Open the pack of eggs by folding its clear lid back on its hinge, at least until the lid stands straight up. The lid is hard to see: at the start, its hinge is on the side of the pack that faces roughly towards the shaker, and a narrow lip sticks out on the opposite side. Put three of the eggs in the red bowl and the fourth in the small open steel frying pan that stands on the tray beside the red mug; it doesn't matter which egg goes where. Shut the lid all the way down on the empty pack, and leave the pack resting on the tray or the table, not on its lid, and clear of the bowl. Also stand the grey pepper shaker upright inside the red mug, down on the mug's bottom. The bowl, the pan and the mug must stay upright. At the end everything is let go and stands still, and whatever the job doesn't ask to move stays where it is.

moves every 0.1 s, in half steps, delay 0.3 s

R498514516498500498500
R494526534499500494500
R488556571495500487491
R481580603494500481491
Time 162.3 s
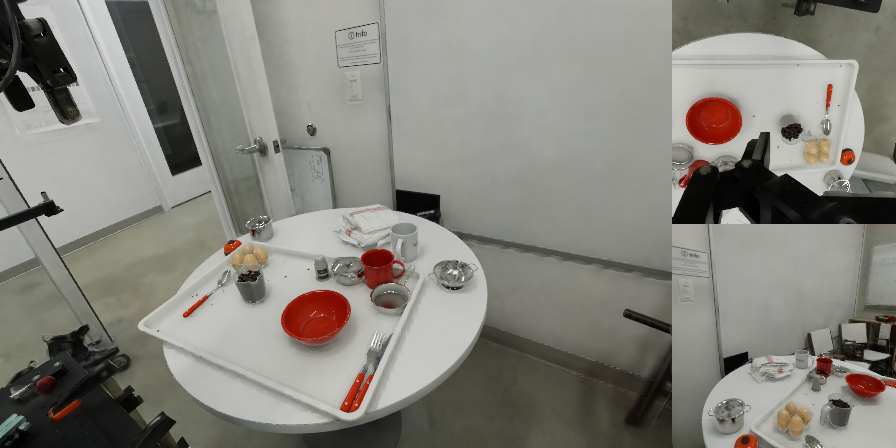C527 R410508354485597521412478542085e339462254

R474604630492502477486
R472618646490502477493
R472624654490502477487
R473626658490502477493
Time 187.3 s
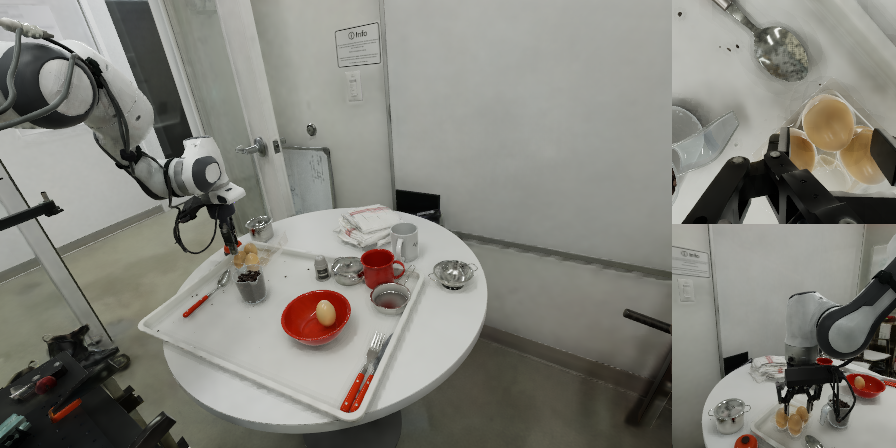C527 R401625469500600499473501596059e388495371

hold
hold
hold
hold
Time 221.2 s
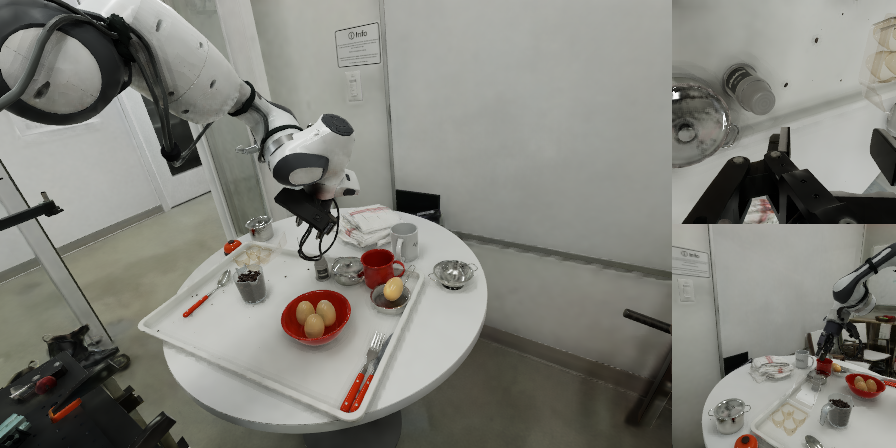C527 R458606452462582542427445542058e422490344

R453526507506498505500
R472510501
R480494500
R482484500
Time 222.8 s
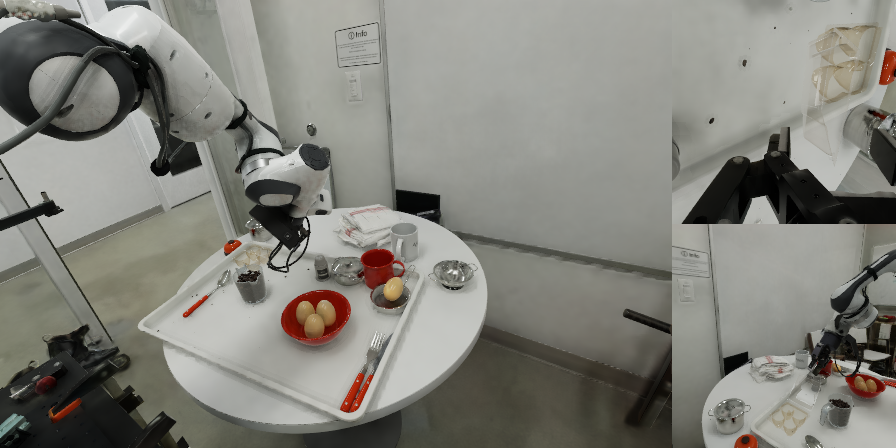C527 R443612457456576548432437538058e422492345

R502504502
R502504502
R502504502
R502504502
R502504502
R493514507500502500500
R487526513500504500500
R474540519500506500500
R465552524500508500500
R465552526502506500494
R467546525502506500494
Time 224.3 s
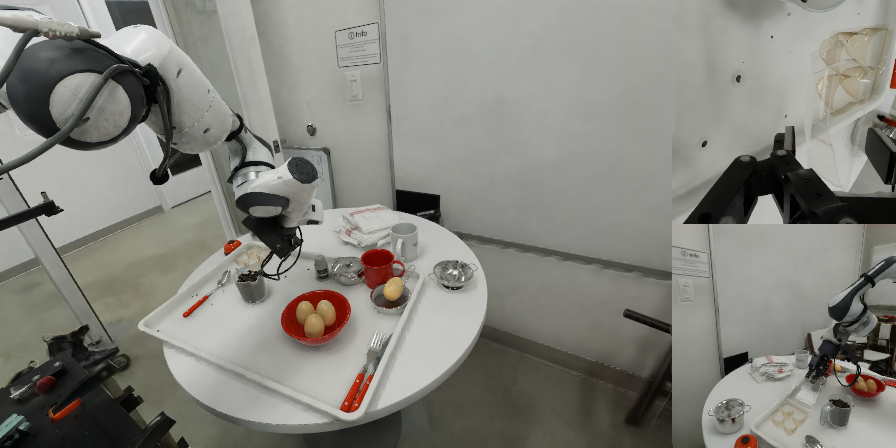C527 R437620459459577549434438542051e422495348

R501502510502500502470
R501502510502500502471
R499498510498500496471
R497494508495500489490
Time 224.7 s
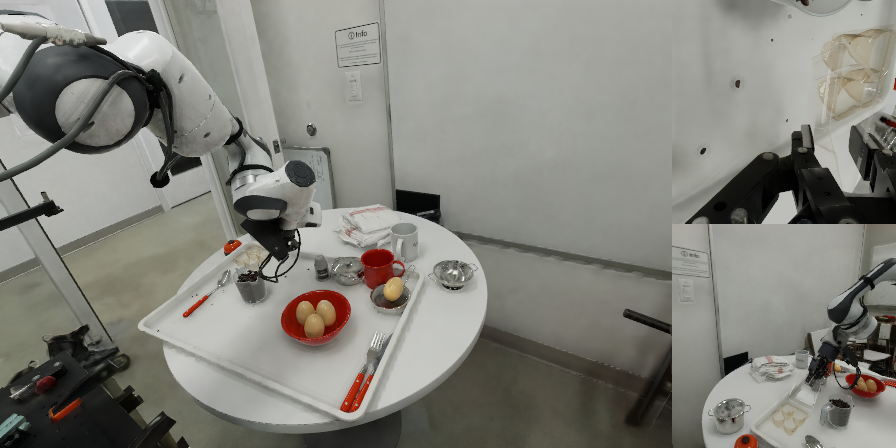C527 R436621460459577549434438542030e422496349

R495488508488500479490
R492480501479500468490
R488474497468500456490
R485468492463500448490
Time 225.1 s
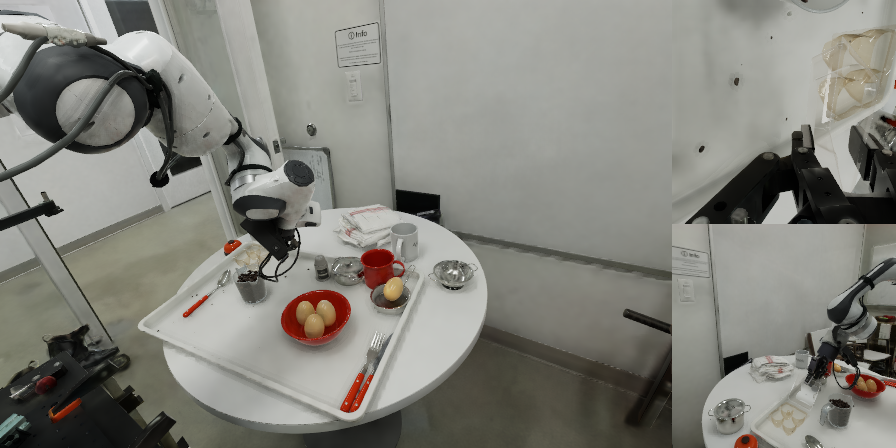C527 R436621461462578550432440542029e419495350

R479462494460502443490
R475458493460502441490
R472460495462504440490
R472462497462504440490
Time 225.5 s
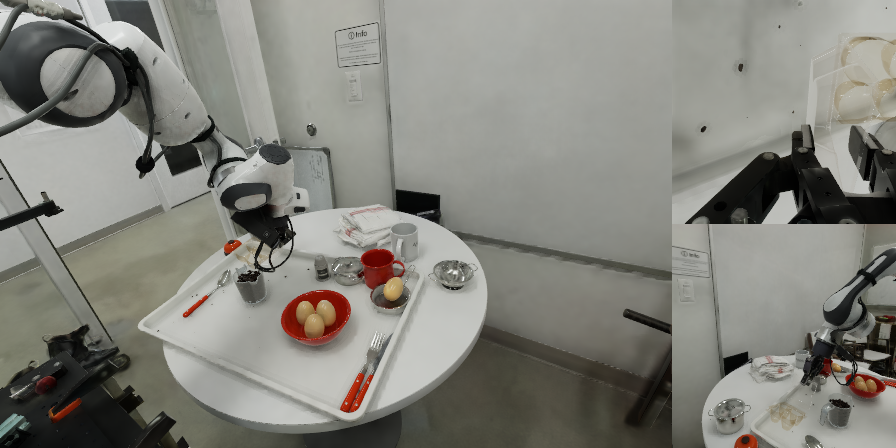C527 R435619464476589540423458547029e409491357

R472468497464504442490
R474476497464506442490
R476482499462506444490
R481488506462506442490
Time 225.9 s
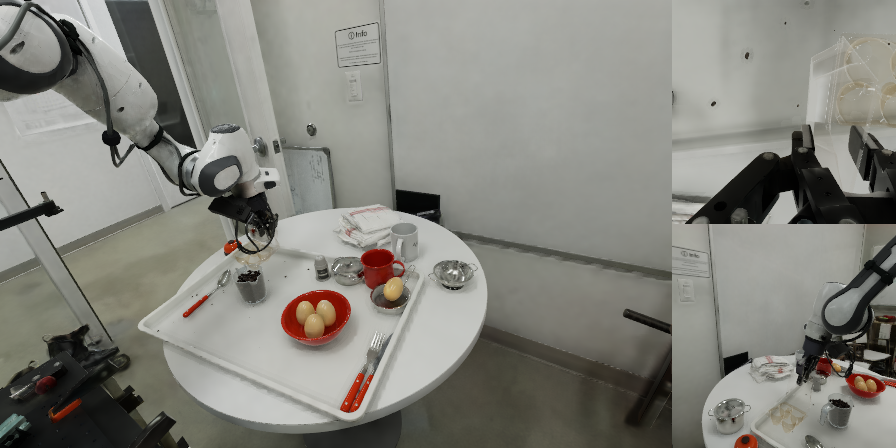C527 R429615467504597523415491551029e387486366

R486496517464506444490
R491504523468504446490
R497508526471504451490
R503510526475504453490
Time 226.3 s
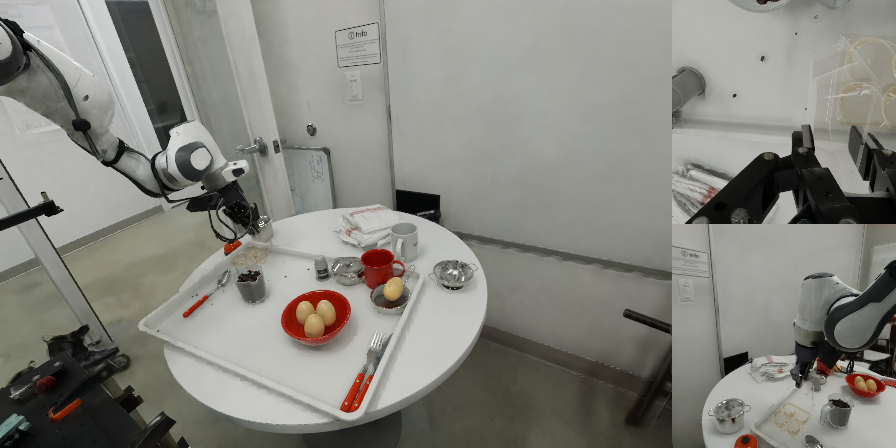C527 R420611467532595504417526550029e365488371

R510508523478504457490
R512506521482504462490
R514502520485504468490
R514498516487504470490
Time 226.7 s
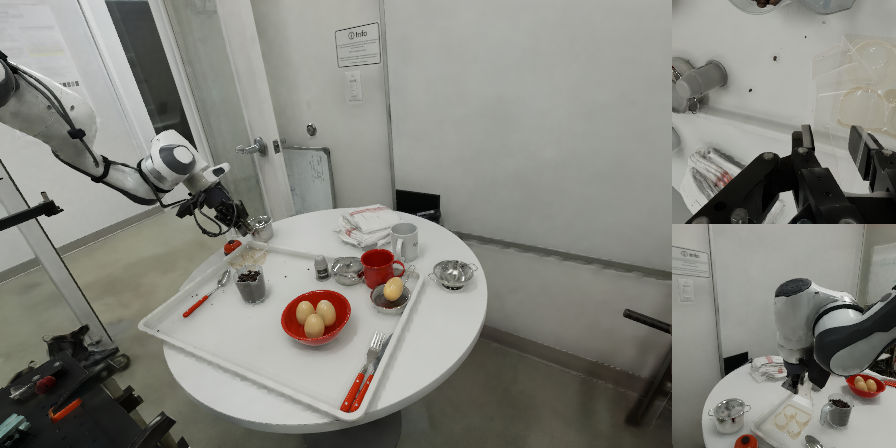C527 R415612470548588493423545545029e355496374

R517494512490504477538
R519492508494504481538
R522490504498504486538
R524488501497506488528
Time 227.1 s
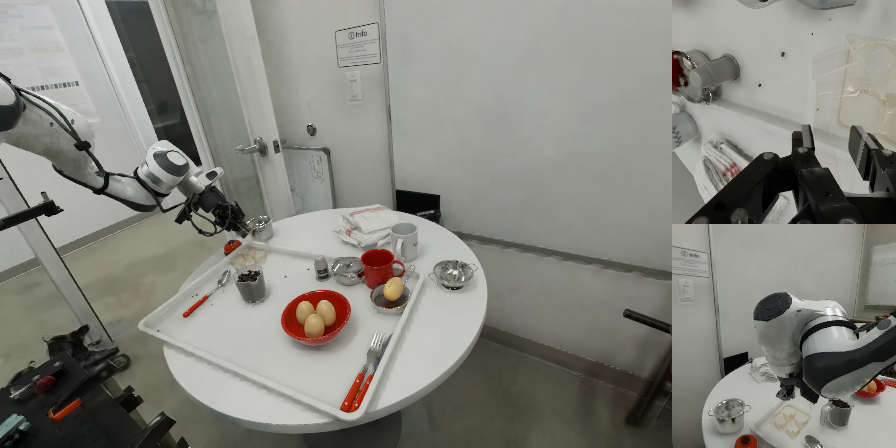C527 R413614472557581488429557541029e351505377

R523488496497506490519
R521488496497506490510
R516492500499504492500
R510498499
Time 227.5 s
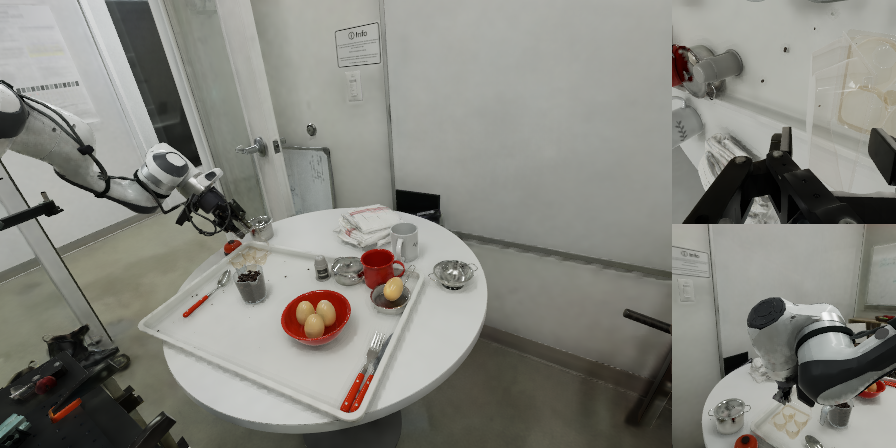C527 R414614473560579487431560541061e350508377

R506502501
hold
hold
hold
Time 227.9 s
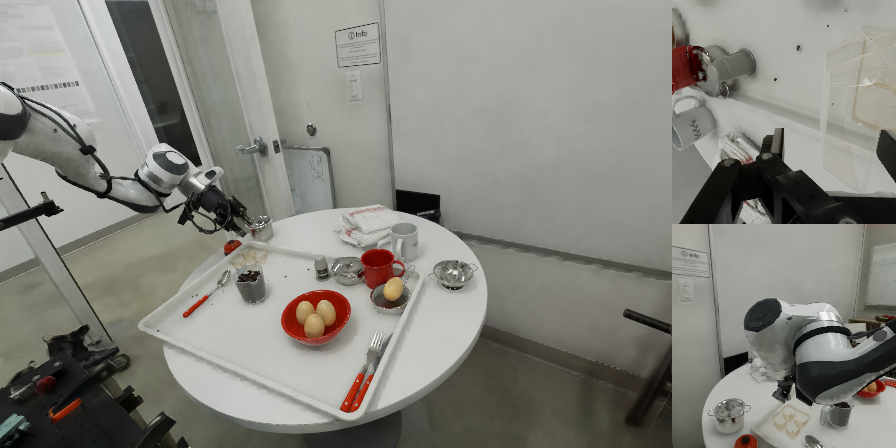C527 R416613473563576485434563542066e351509378

hold
hold
R487512507501500506507
R476524514503500508507
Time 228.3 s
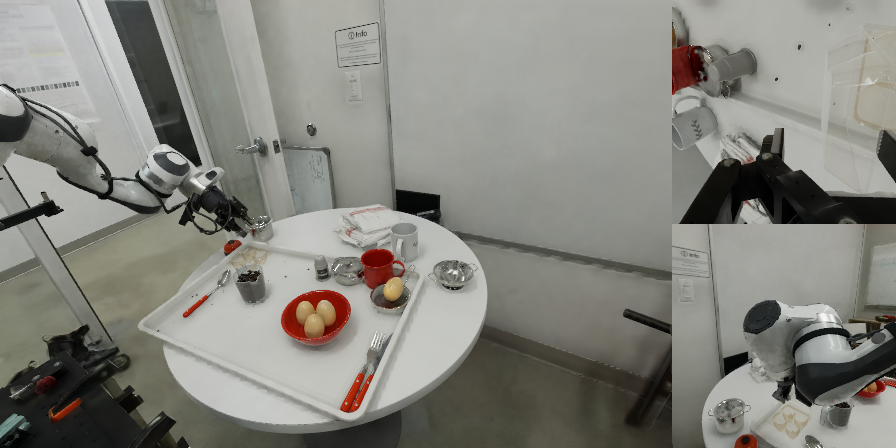C527 R416613473563576485435563542066e351510378

R452546531510500517516
R435566545515500526511
R426568550520500536509
R430560553524500541500
R443550546524502543500
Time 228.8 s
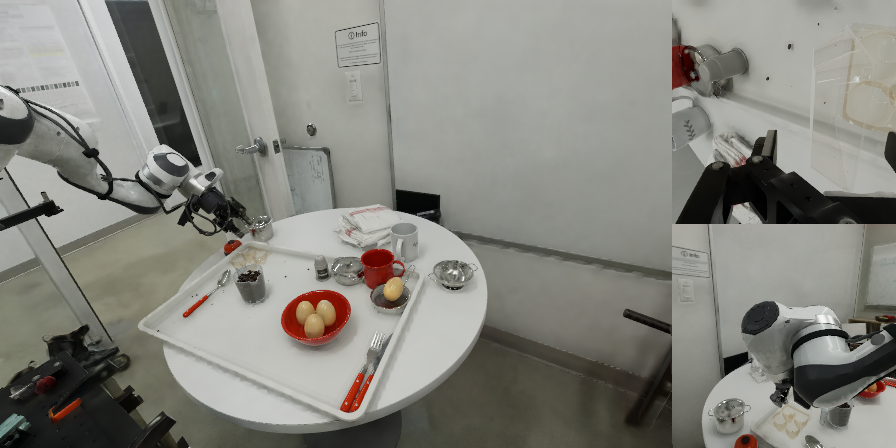C527 R413616475561578486433560543080e352511378

R454544539524502543500
R465540528520500540500
R472536519516498538500
R477530512513496532500
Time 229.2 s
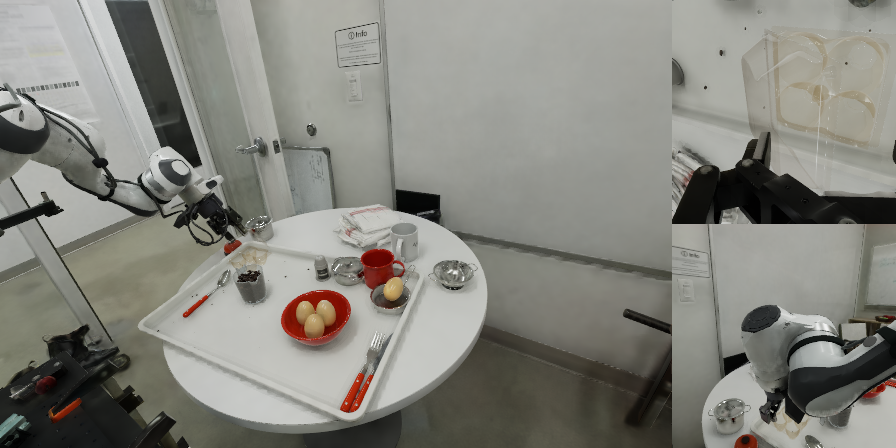C527 R404624481547588493425544549084e355513379

R477526506511496527500
R478516502508496519500
R478508498504496515500
R480504496503496510500
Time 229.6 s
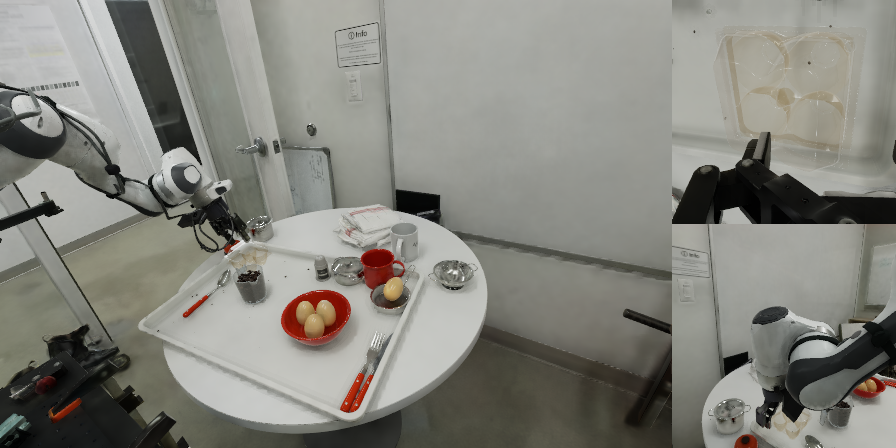C527 R402631484532595500420527553084e361514379

R480502496503496508500
R482500496503496508500
R484500496503496506500
R489498493503498506500
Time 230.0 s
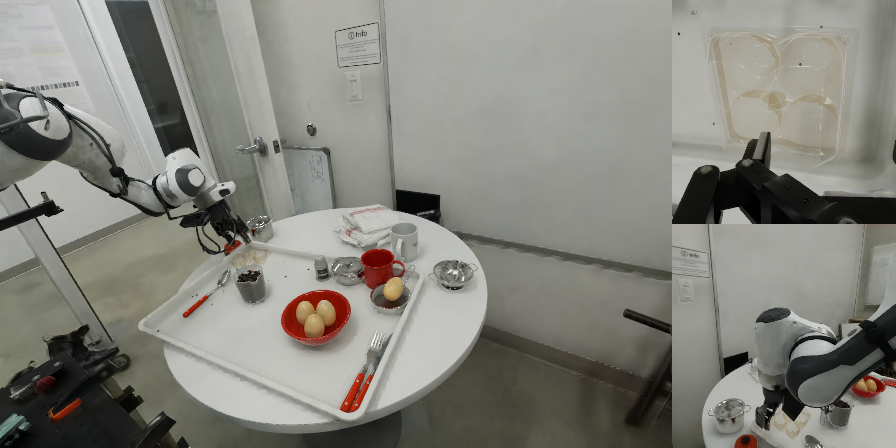C527 R401632484529596501419524553084e363514380

R493498491
R493498491
R495498491
R497498494
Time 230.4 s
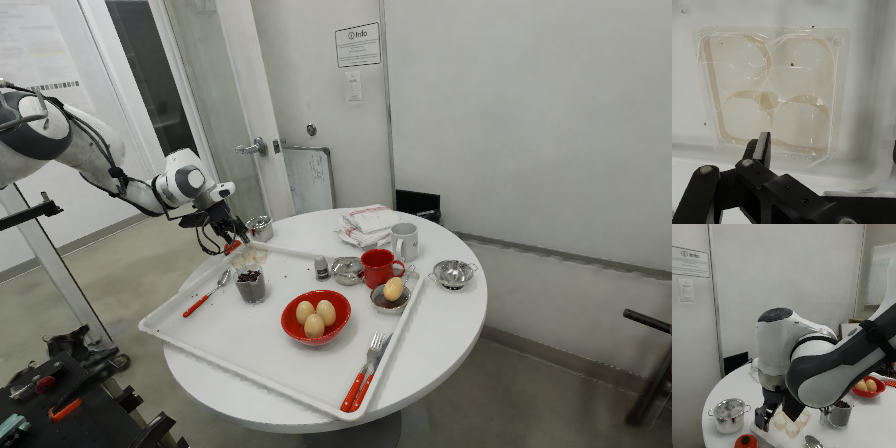C527 R400632485527596503418522552084e363514379

hold
hold
R502498504
R502500504
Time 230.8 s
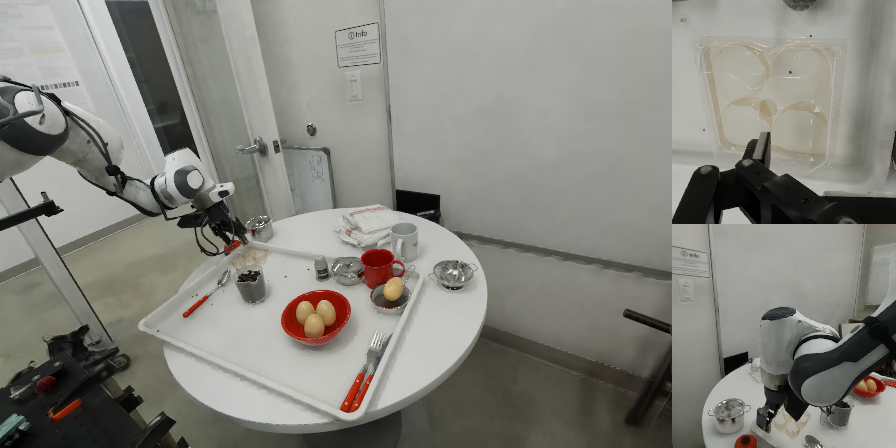C527 R399632483526597503417520552084e362512379

R502500504
R502500504
R502500504
R502500504
R502500504
R502480504
R502462504
R508420501
R513386493
R554384462498500502496
R592394431500502504500
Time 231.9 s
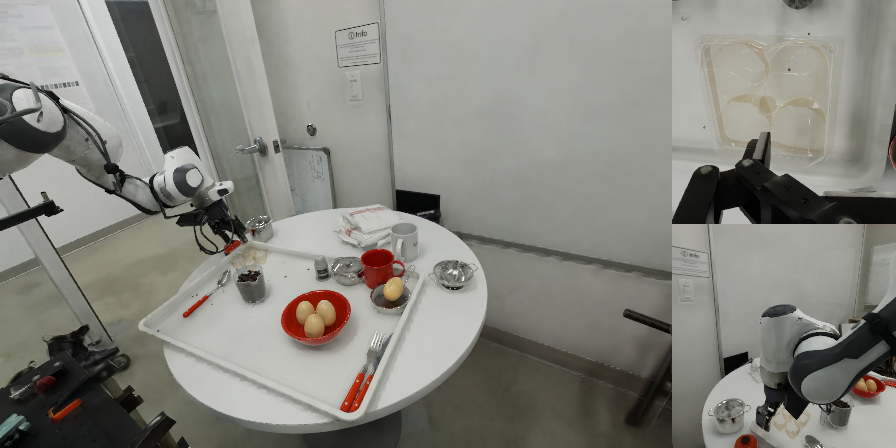C527 R399629485525597504417519553084e362510379

R631434403501502508492
R653470390505502511495
R659496386507502513492
R653508390509502513495
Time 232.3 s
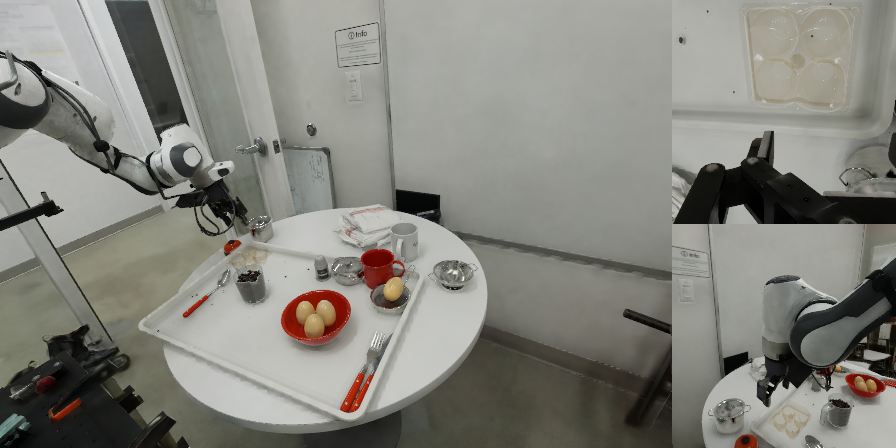C527 R407614484526596507417518553080e365500376

R642508396510500515492
R637504404511500513495
R634500410513500513492
R636500412513500513500
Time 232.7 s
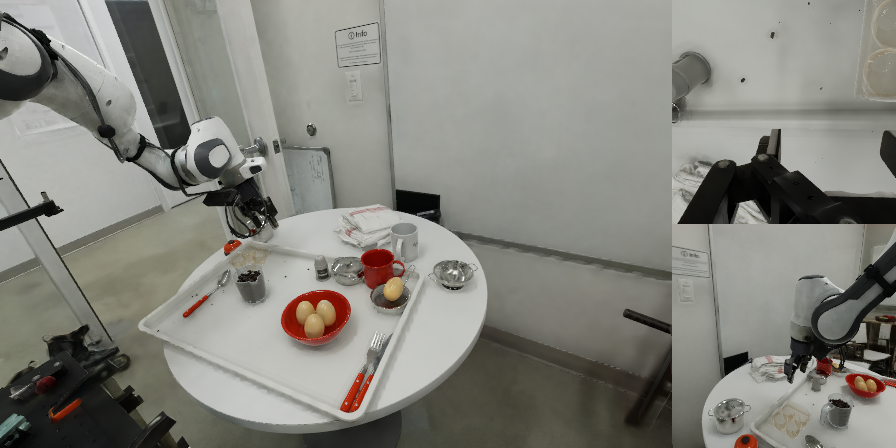C527 R437612468522597510418513556069e378490370

R619516424513500513494
R603532437511500511500
R563544460507498509500
R530552483506498505500
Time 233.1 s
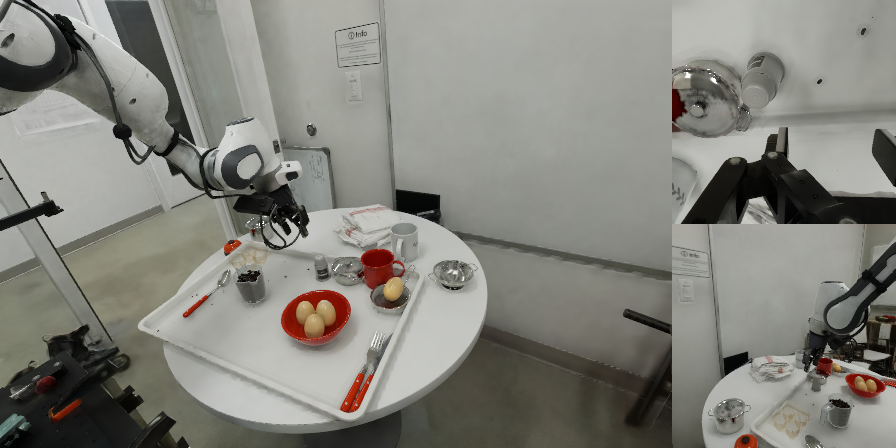C527 R457613456517598514418506557061e391487366

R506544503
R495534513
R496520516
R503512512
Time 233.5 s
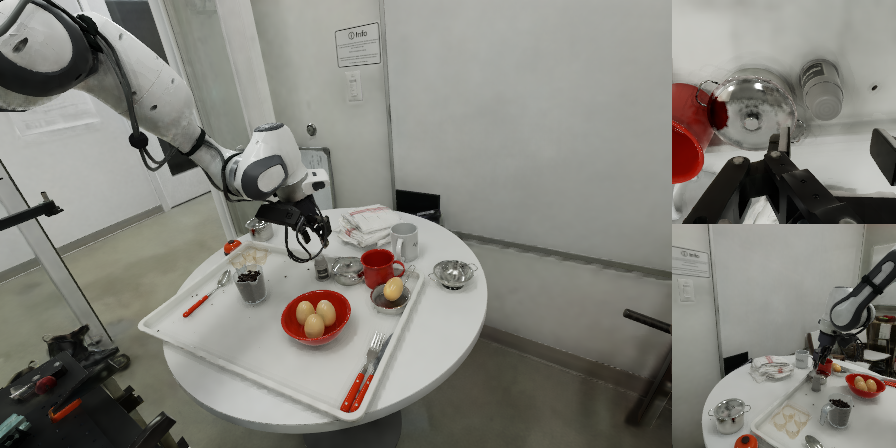C527 R469618447513598517418501557058e400488362

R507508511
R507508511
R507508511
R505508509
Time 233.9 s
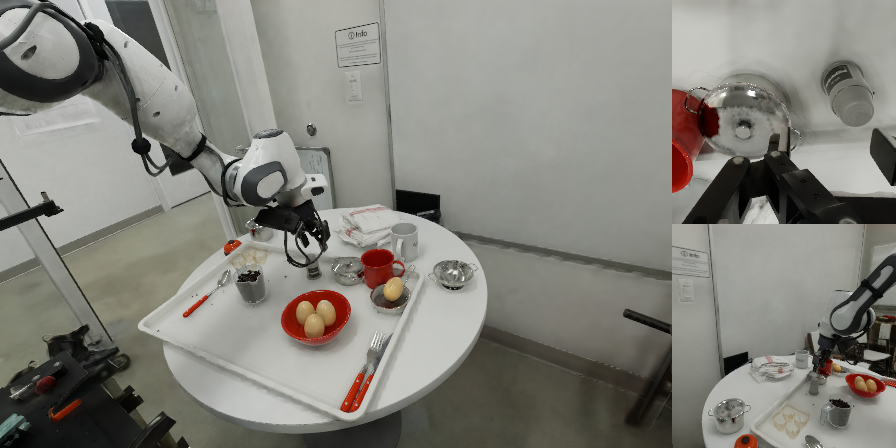C527 R467620448513598517417501556058e401490362

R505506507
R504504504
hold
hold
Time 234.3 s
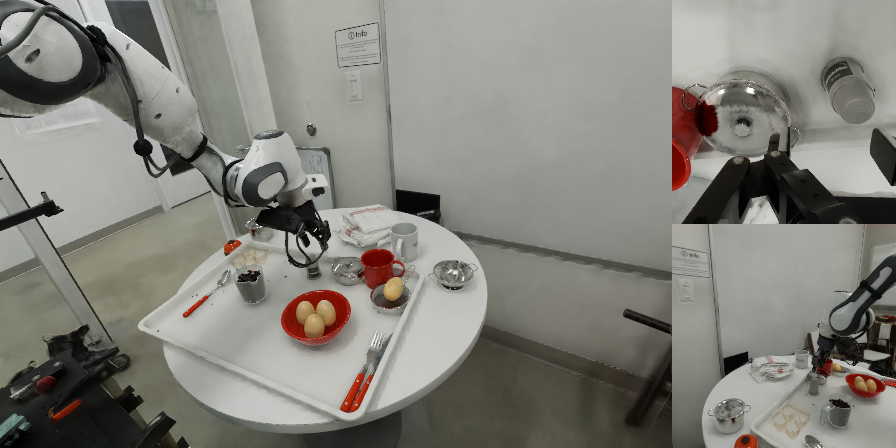C527 R468621449513598518417500556058e401491363

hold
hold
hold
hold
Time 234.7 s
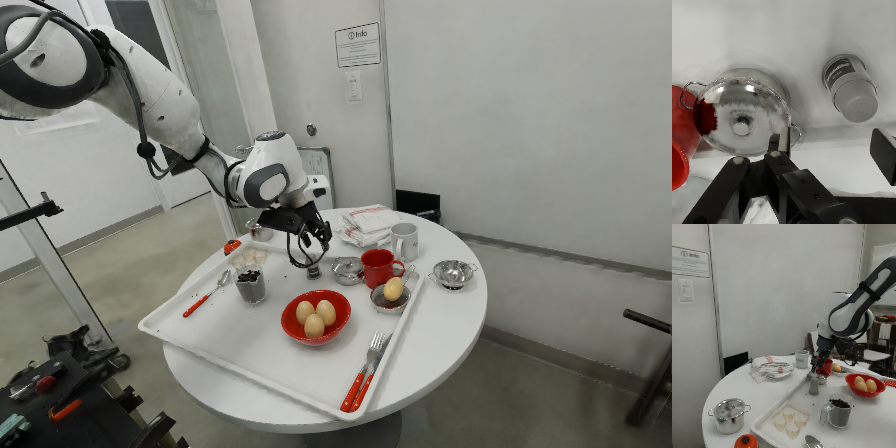C527 R468621449513597518417500556058e401492363

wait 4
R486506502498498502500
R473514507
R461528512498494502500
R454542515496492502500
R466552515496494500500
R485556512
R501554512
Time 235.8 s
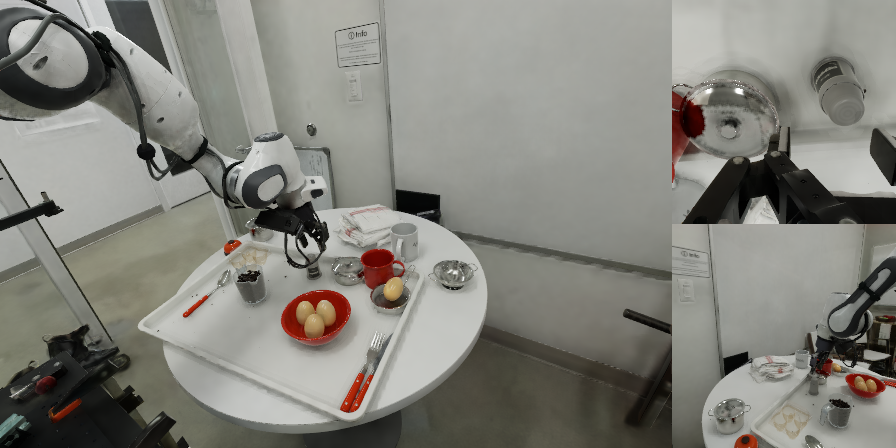C527 R464623451511598519416499555058e401493364

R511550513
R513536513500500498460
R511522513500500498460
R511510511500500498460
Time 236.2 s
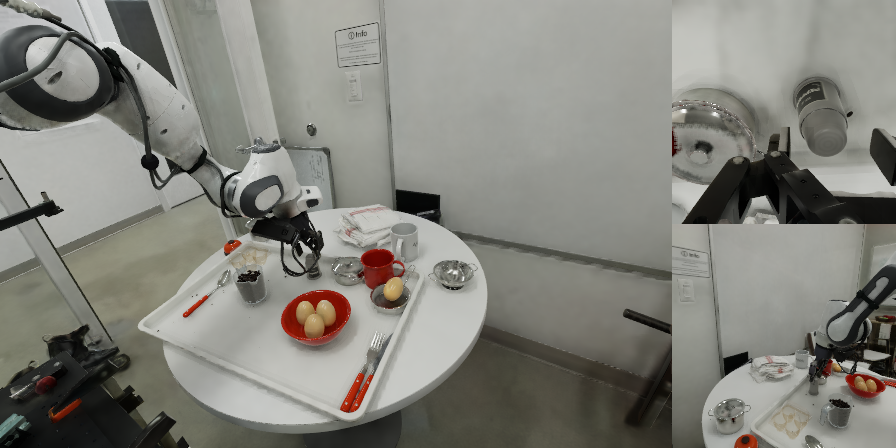C527 R461631451510598517415499553058e401497366

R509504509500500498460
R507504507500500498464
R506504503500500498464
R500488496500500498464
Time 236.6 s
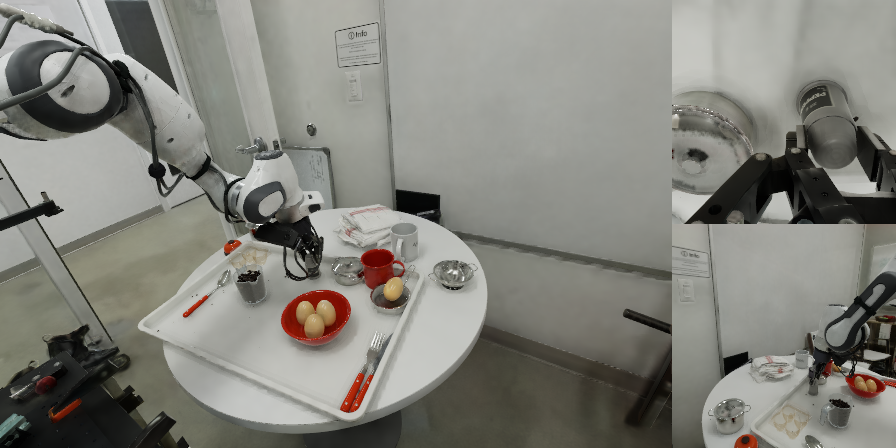C527 R461633452510598517415499553037e401500367

R497470490
R495434487
R492402483
R494358477
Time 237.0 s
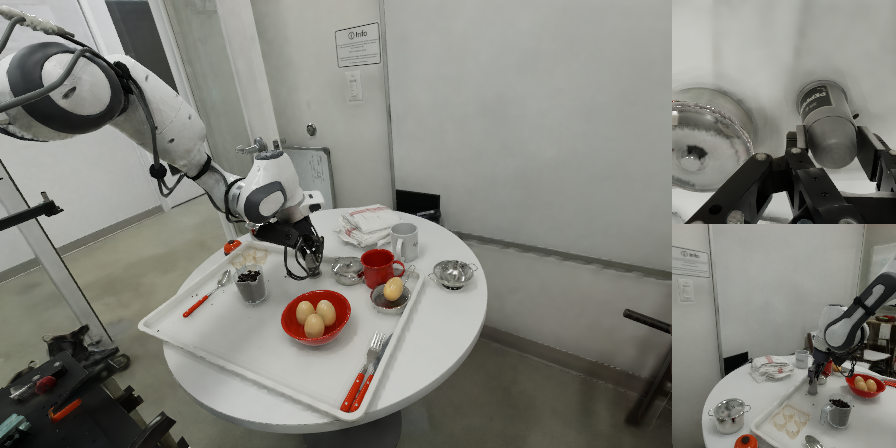C527 R462633453510598518415499553037e401499366

R495328467496502502490
R532334447492508501490
R570354429492514503490
R610406413492520501490
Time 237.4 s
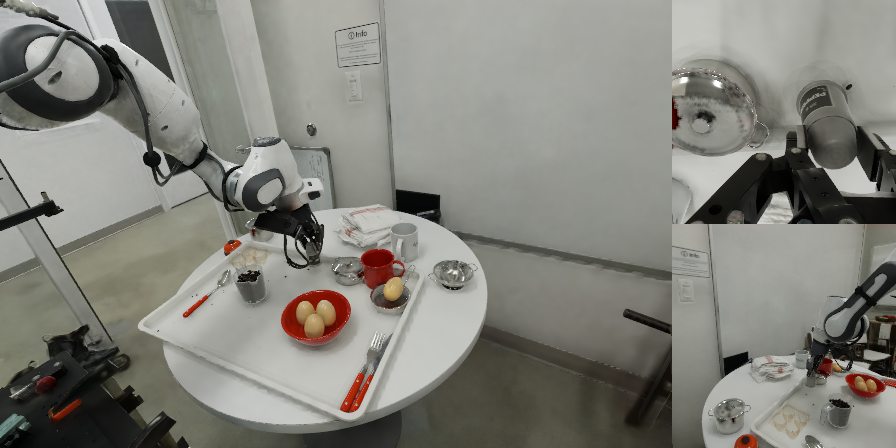C527 R464619456512597521415499553037e401493364

R637454408492524503490
R654486414494526503490
R661500427496526504490
R648514447496524502490
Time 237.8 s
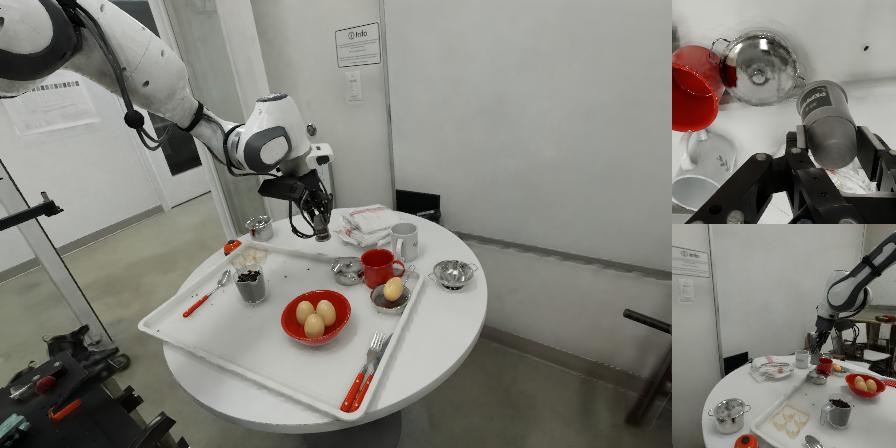C527 R476601450513597519419499558037e401484358

R633524462498522502490
R588538483498516502490
R552546500498510502490
R521536508498506502490
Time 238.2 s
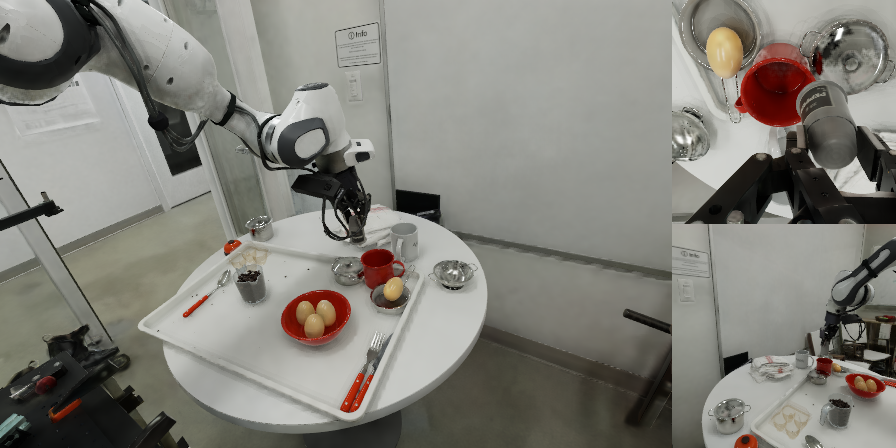C527 R503600436515598516428500569037e411489355

R505522513
R499506510
R499496508
R498492504
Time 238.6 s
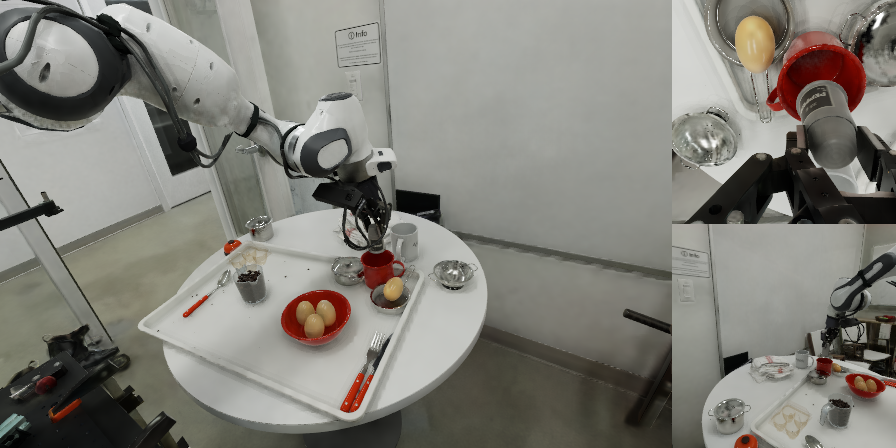C527 R509606434516598515430500571037e415496355

R496494502
R496496500
hold
hold
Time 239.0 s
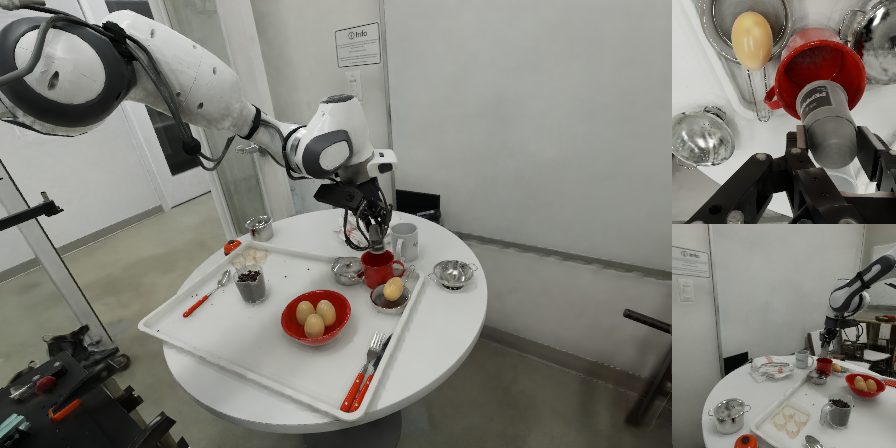C527 R510606435515598515430500571037e416498356

hold
hold
hold
hold
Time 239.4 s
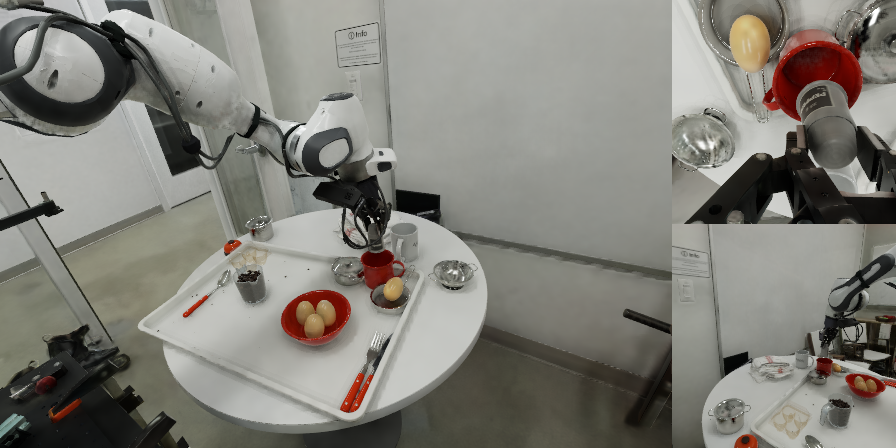C527 R509606436515598514431500572037e415498356

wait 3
R500518502
R502536502
R504562504
R507582509
R511590511
R516590516
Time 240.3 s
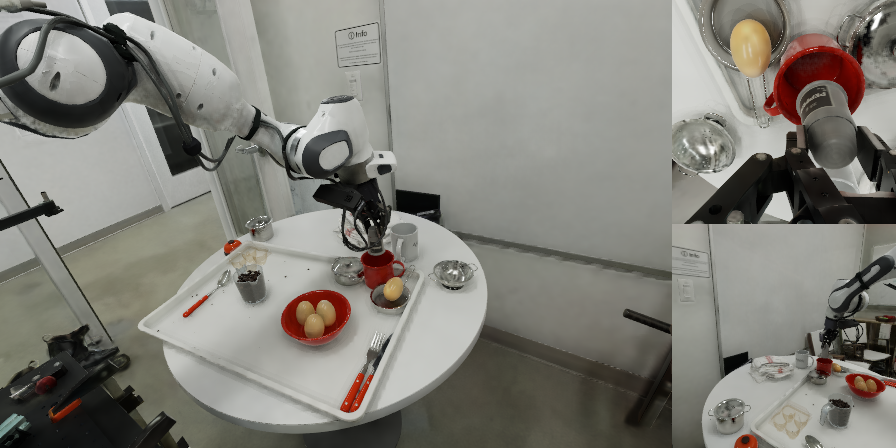C527 R509609435514598513431500573037e416500357

R517574514506500497490
R515556514506500497490
R513540511506500497490
R511532511506500497490
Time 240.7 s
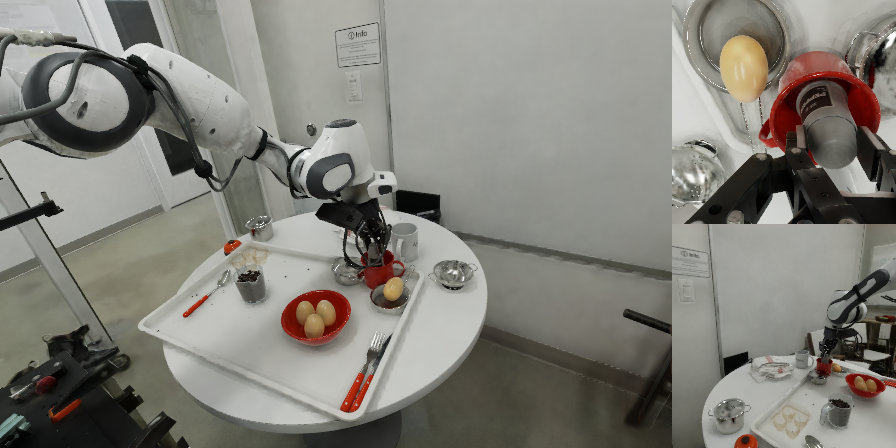C527 R508621434513598511431501572037e417507358

R509528511508500497490
R507528509508500499490
R507520509506500499490
R509512509506500499490
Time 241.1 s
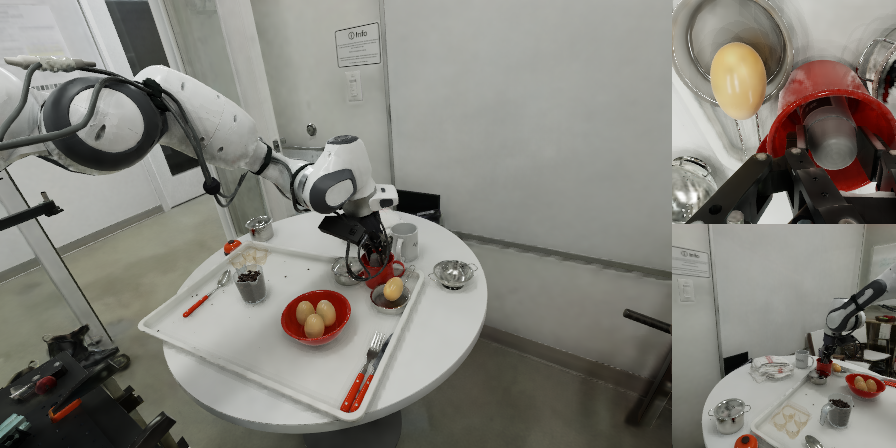C527 R508628434514598511431502572037e418513359

R511504511506500499490
R509500511506500499490
R509498511506500499490
R507500509506500499490
